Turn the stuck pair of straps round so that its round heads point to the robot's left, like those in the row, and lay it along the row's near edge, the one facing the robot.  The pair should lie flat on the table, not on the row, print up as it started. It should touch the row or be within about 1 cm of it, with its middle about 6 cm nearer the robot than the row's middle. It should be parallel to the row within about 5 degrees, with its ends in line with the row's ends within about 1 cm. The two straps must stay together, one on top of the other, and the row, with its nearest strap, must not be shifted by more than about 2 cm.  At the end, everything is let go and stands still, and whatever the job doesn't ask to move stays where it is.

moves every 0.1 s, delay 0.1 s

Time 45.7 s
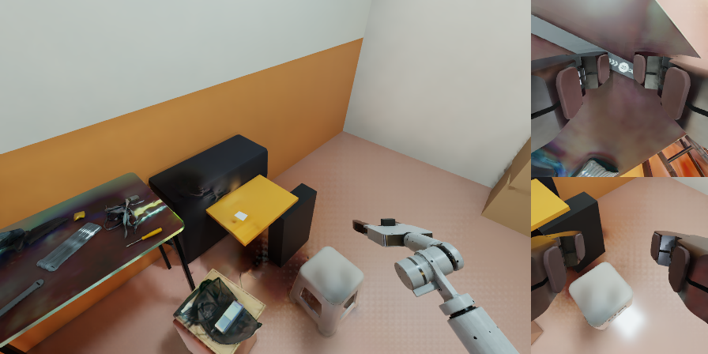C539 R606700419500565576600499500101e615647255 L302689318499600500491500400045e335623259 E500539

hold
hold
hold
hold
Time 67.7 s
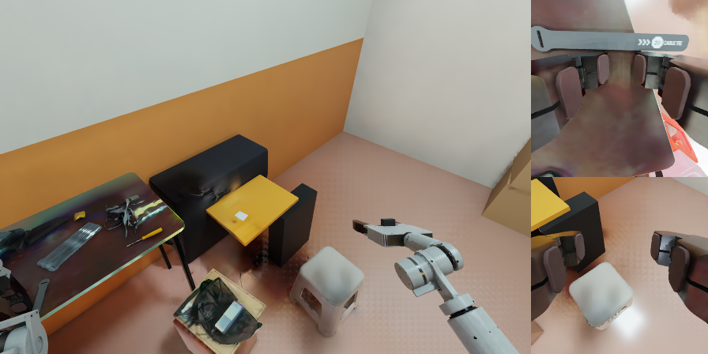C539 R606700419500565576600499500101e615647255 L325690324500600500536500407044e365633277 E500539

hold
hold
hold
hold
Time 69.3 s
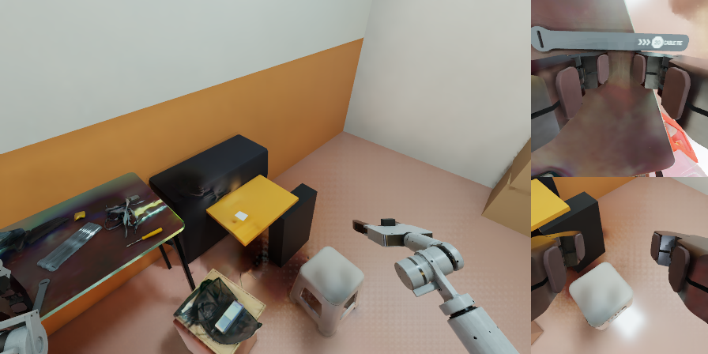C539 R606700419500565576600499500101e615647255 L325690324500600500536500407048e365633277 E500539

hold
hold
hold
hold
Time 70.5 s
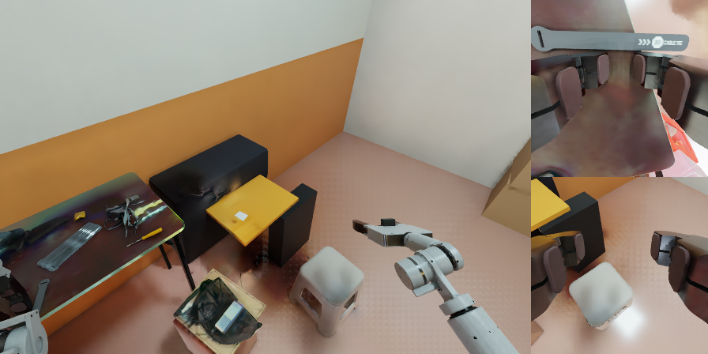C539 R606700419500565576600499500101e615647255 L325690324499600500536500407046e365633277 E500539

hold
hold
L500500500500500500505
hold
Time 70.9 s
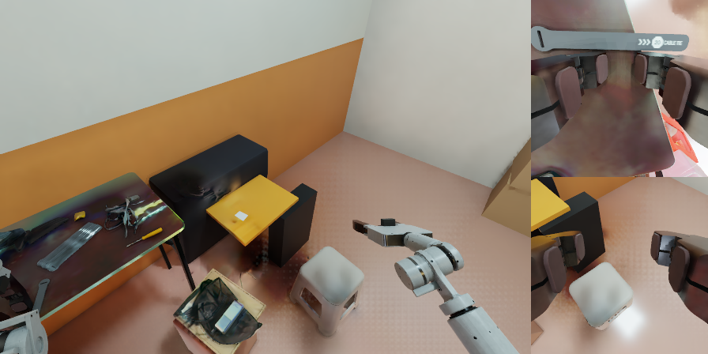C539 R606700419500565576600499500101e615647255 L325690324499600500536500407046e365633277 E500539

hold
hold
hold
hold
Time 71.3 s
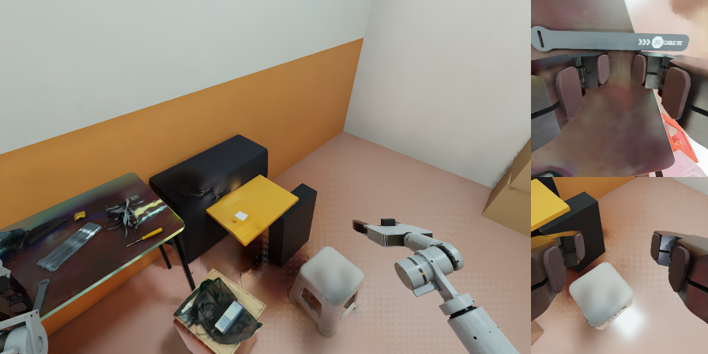C539 R606700419500565576600499500101e615647255 L325690324499600500536500407044e365633277 E500539

L500500500500500500505
hold
hold
L500499500500500500505
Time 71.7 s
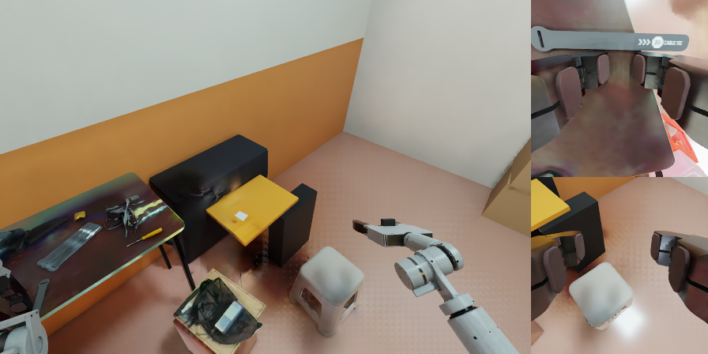C539 R606700419500565576600499500101e615647255 L325690324499600500536500407046e365633277 E500539

hold
hold
hold
hold
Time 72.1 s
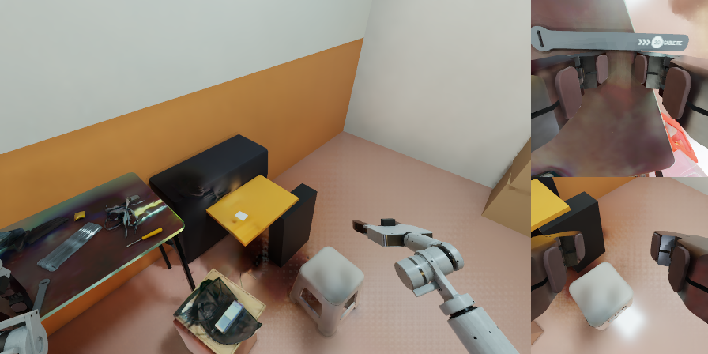C539 R606700419500565576600499500101e615647255 L325690324500600500536500407046e365633277 E500539

hold
hold
hold
hold
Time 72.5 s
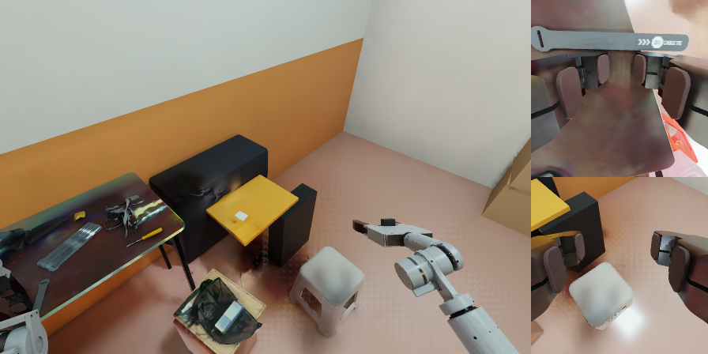C539 R606700419500565576600499500101e615647255 L325690324500600500536500407044e365633277 E500539

L500500500500500500505
hold
hold
hold
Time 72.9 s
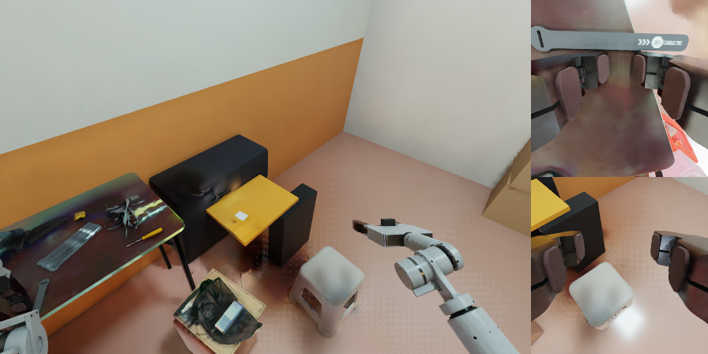C539 R606700419500565576600499500101e615647255 L325690324500600500536500407048e365633277 E500539

hold
hold
L500500500500500500505
hold
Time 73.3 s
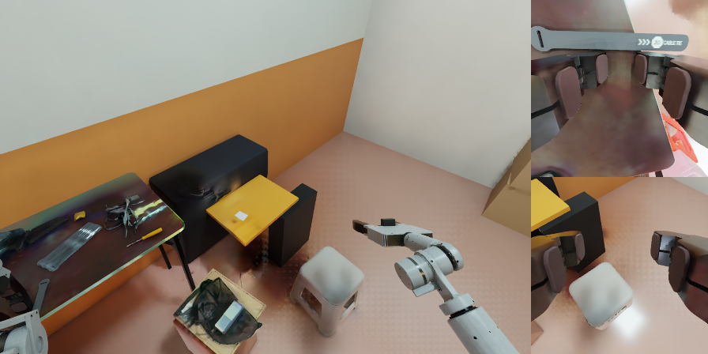C539 R606700419500565576600499500101e615647255 L325690324500600500536500407046e365633277 E500539

hold
L500500500500500500505
hold
hold
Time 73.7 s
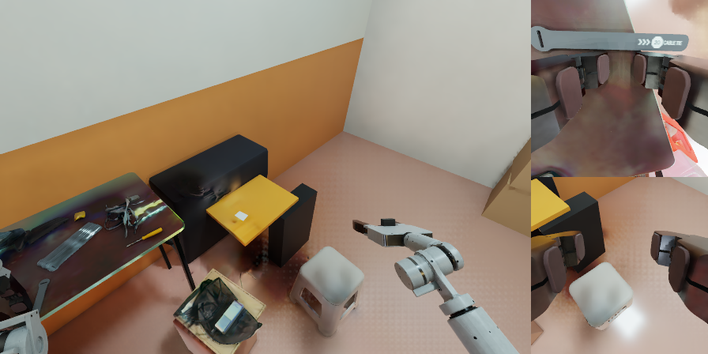C539 R606700419500565576600499500101e615647255 L325690324500600500536500407044e365633277 E500539

L500500500500500500505
hold
hold
hold
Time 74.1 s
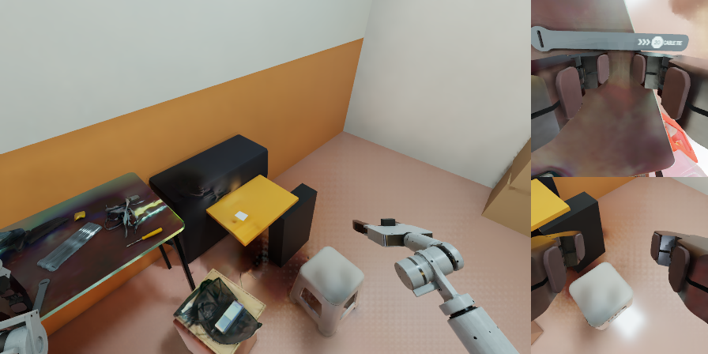C539 R606700419500565576600499500101e615647255 L325690324500600500536500407046e365633277 E500539

hold
hold
L500499500500500500505
hold
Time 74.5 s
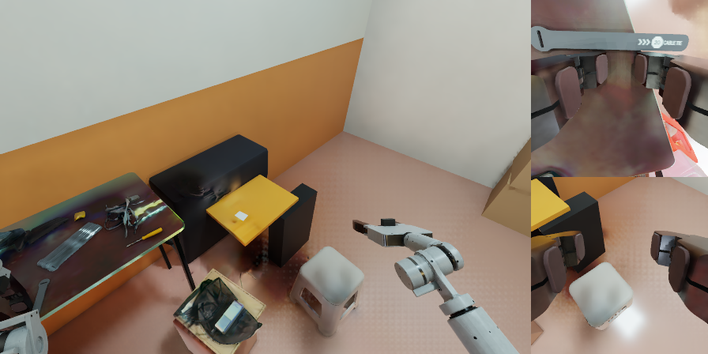C539 R606700419500565576600499500101e615647255 L325690324500600500536500407047e365633277 E500539

hold
L500500500500500500505
hold
hold
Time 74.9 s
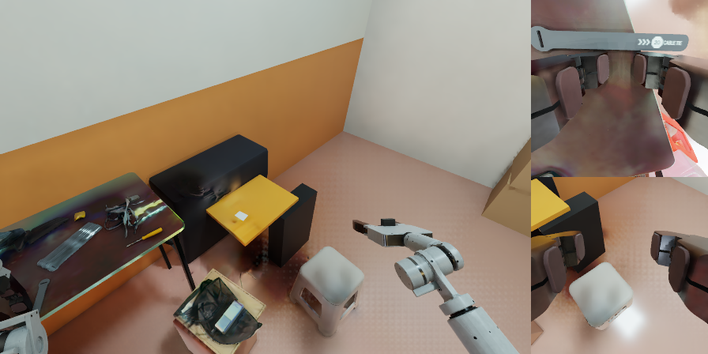C539 R606700419500565576600499500101e615647255 L325690324500600500536500407044e365633277 E500539

L500500500500500500505
hold
hold
L500500500500500500505
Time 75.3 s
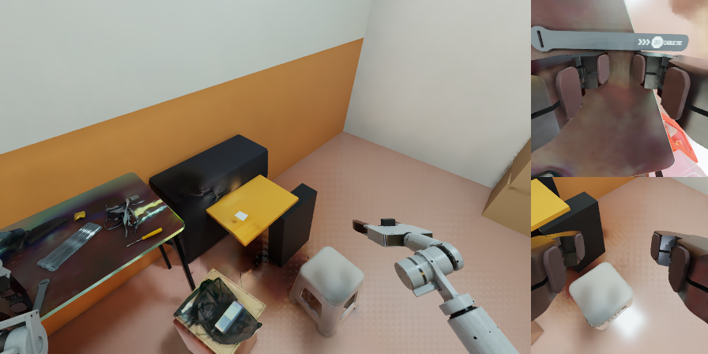C539 R606700419500565576600499500101e615647255 L325690324500600500536500407046e365633277 E500539

hold
hold
L500500500500500500506
hold
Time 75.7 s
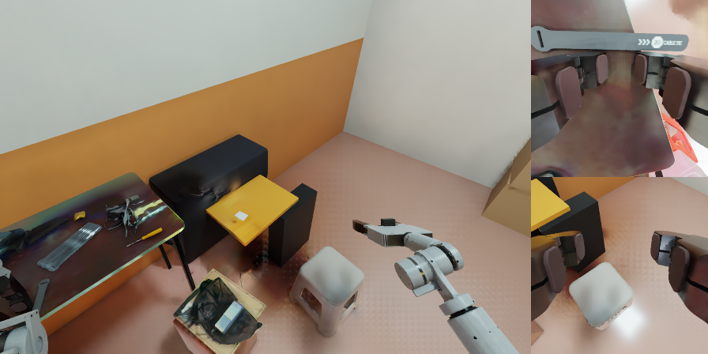C539 R606700419500565576600499500101e615647255 L325690324500600500536500407047e365633277 E500539

hold
L500500500500500500505
hold
hold
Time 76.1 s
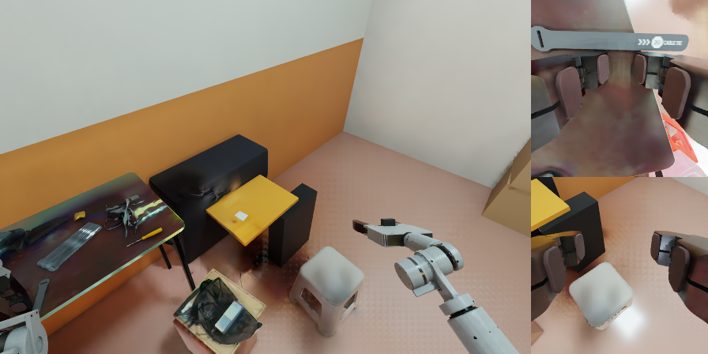C539 R606700419500565576600499500101e615647255 L325690324500600500536500407042e365633277 E500539

L500499500500500500506
hold
hold
L500500500500500500505
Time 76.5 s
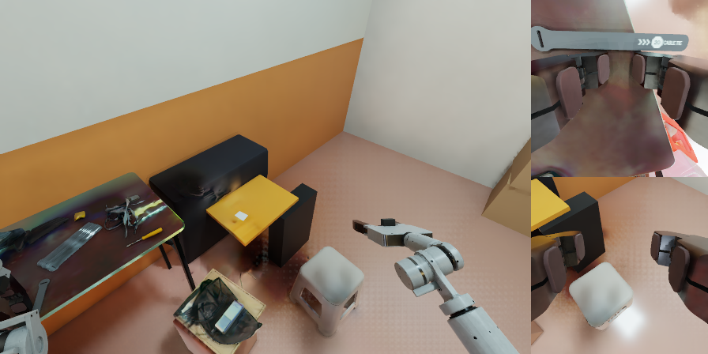C539 R606700419500565576600499500101e615647255 L325690324500600500536500407045e365633277 E500539

L505501501500497500500
L510501502500495500500
L513500504500492500506
L514500504500489500500
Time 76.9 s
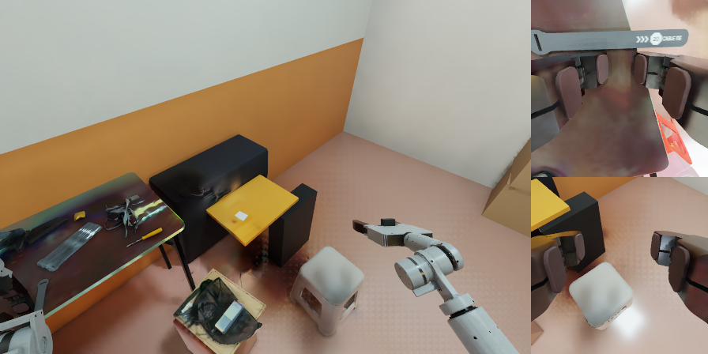C539 R606700419500565576600499500101e615647255 L327691324499600500541500409046e368634278 E500539

L513500504500489499500e522499513
L513500505500489499500e524498515
L515500507500488500500
L514500506500488500500
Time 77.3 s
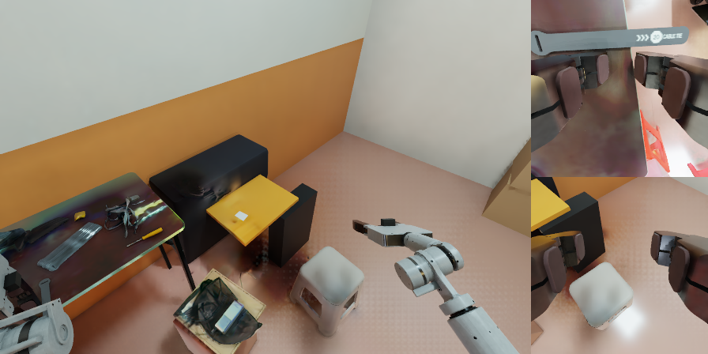C539 R606700419500565576600499500101e615647255 L333691326499600499556500417044e375634283 E500539

L513500507500488500506
L513500509500488500500
L513500508500489499500
L513499509501489499500e523493514
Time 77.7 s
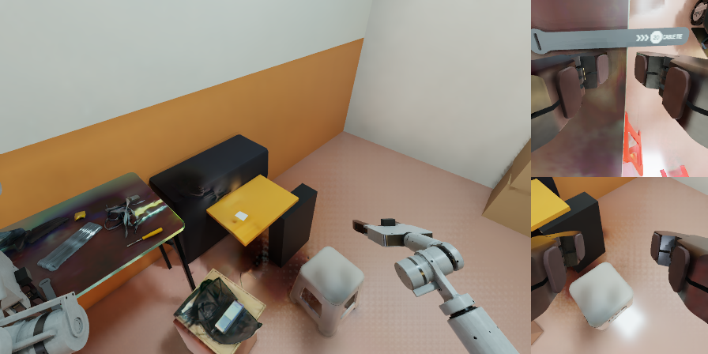C539 R606700419500565576600499500101e615647255 L338691329499600499573500431046e383633287 E500539

L512499510501488500500e525492514
L513499510500488500500
L511500510500488500500
L511500511500488500500
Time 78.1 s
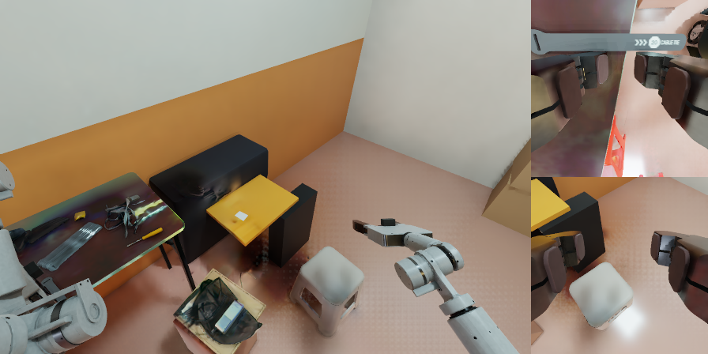C539 R606700419500565576600499500101e615647255 L342691332499600499582500443045e390631291 E500539

L511499510500488499500
L509499511500488499500
L509499511500487500500
L509500511500488500500e516492509
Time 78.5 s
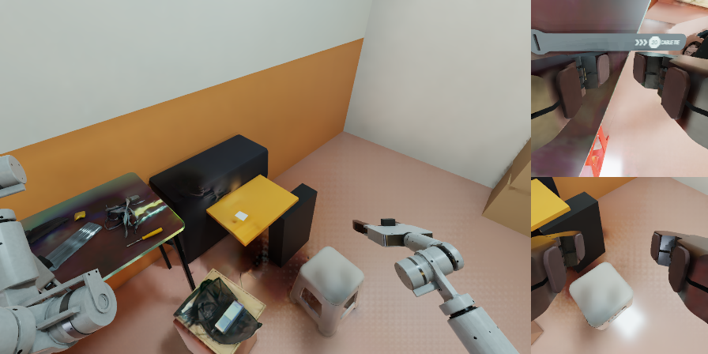C539 R606700419500565576600499500101e615647255 L346691337500600499593500462046e396627295 E500539

L508500512500489500500
L508499513500488500500
L507499512500488500500
L506499512501488500500
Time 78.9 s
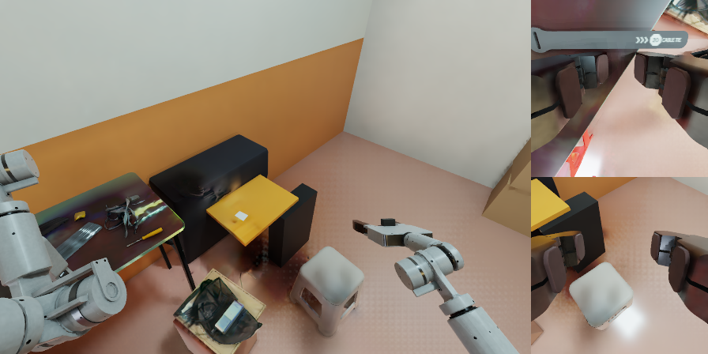C539 R606700419500565576600499500101e615647255 L349691341500600499597500477047e401624298 E500539

L506499513501488500500
L506500513500488499500
L504500513500488499505e499494506
L503499514500488500500e498495504
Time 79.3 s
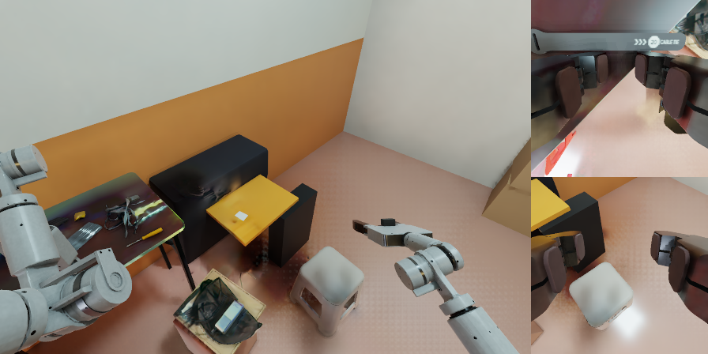C539 R606700419500565576600499500101e615647255 L351691347500600499600500500045e403621301 E500539

L502499511500492500500
L501499509500494500500
L501499507500494500500
L501494503
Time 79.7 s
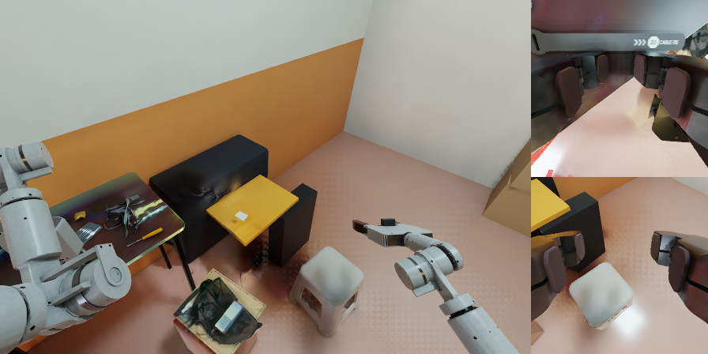C539 R606700419500565576600499500101e615647255 L352691351500600499600500510046e403620303 E500539

L500490499e492501500
L497492499500496500471e490502499
L493495501500492501471
L493497500500490500500
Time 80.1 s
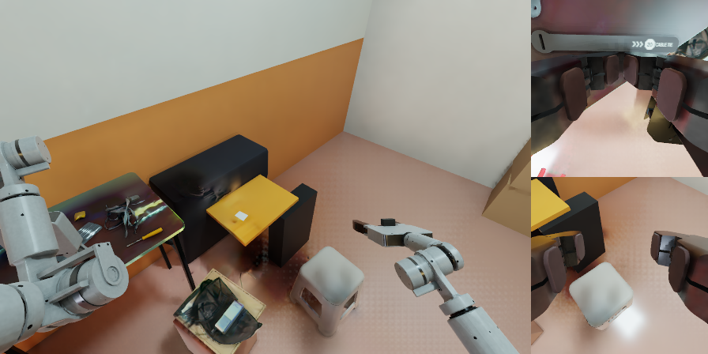C539 R606700419500565576600499500101e615647255 L352688351500600500599500514016e401619303 E500539

L494497500500490500500
L490497501500487500500
L487497501500485500500e490497503
L490498501500489500500e490499501
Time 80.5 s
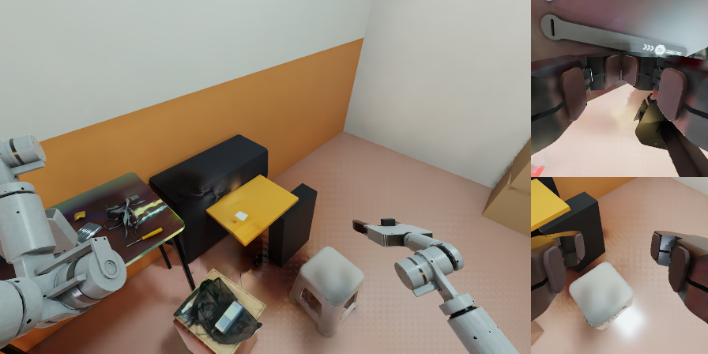C539 R606700419500565576600499500101e615647255 L347687351501600499594500535015e400617305 E500539

L489498501500490500500
L487498501500487500500
L487498501500487500500
L487499501500488500500
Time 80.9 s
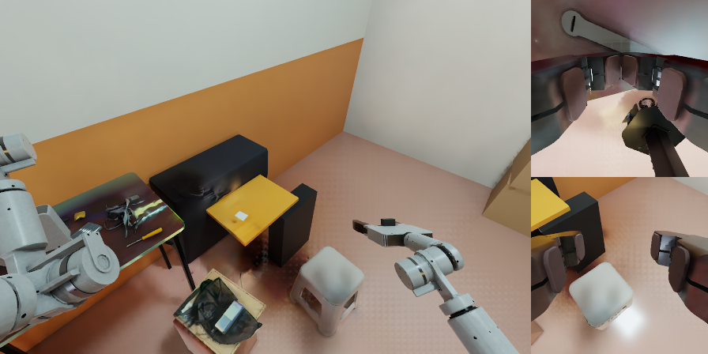C539 R606700419500565576600499500101e615647255 L343686351501600499586500550015e396615306 E500539

L486499501500488500500
L486499501500488500500
L491499501500493500500
L491499501500493500500
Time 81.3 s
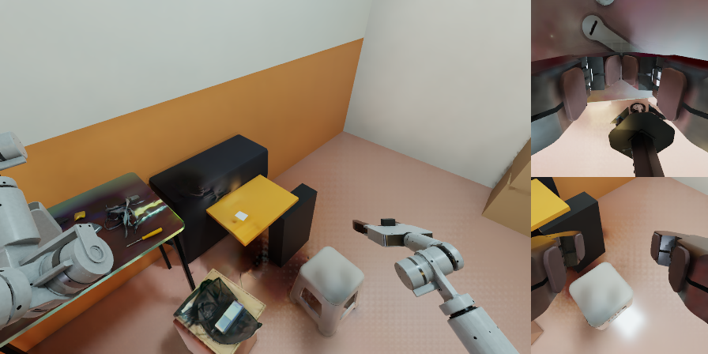C539 R606700419500565576600499500101e615647255 L338686352501600499578500562015e394613308 E500539

L487499501500489500500
L485499501500488500500
L490499501500492500500
L491499501500492500500
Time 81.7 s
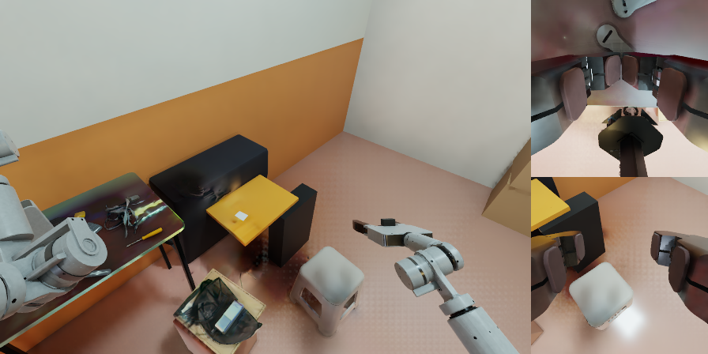C539 R606700419500565576600499500101e615647255 L333686352501600499568500573015e391611309 E500539

L488500501500490500500e490498500
L485500501501489500500e489497501
L489500500500492500500
L491500501500492500500
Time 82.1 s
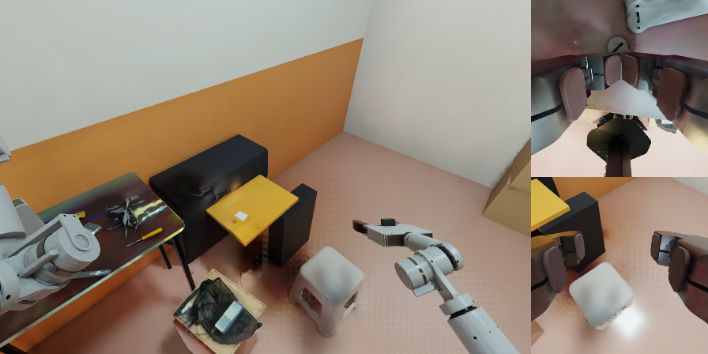C539 R606700419500565576600499500101e615647255 L328686352501600500558500582015e388610310 E500539

L488500502500490500500
L487501501500489500500
L490500501500492500500
L491500500500492500500
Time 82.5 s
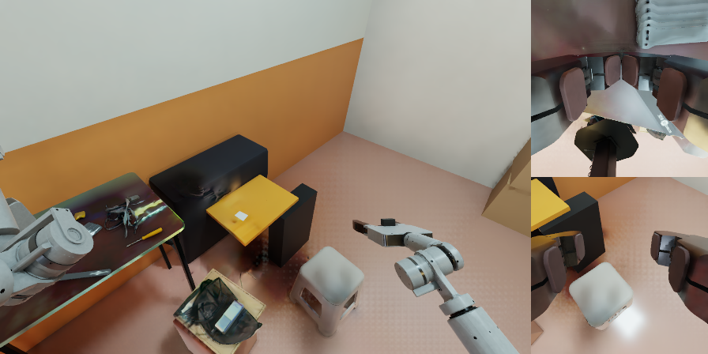C539 R606700419500565576600499500101e615647255 L324687353501600500546500589015e385608311 E500539

L491501500500491500500
L492501501500492500500
L493500501500493500500
L493500501500494500500
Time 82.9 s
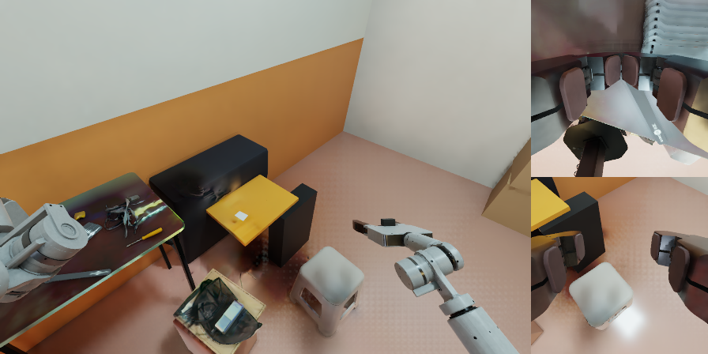C539 R606700419500565576600499500101e615647255 L320687353501600500535500594015e383606311 E500539

L496500500500496500500
L496501500500496500500
L496501500500495500500
L495501500500495500500
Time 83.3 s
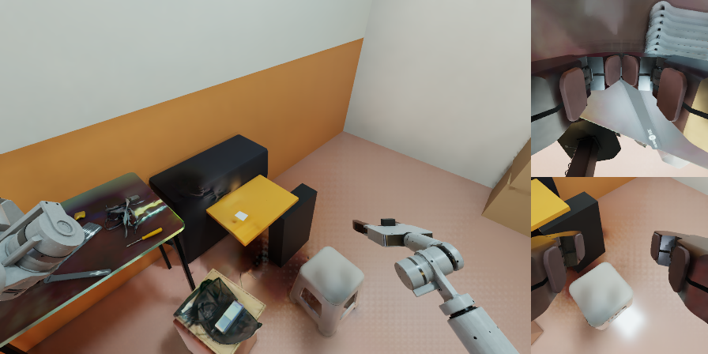C539 R606700419500565576600499500101e615647255 L318688353501600500527500596015e382605312 E500539

L496501501500495500500
L496501501500495500500
L496500500500496500500
L497500500500496500500
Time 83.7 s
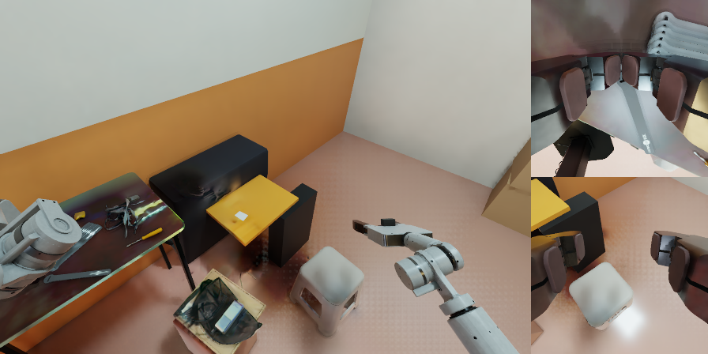C539 R606700419500565576600499500101e615647255 L317688353501600500520500598015e381605312 E500539

L497500500500496500500
L498500500
L498501500500497500500
L498502500500496500500
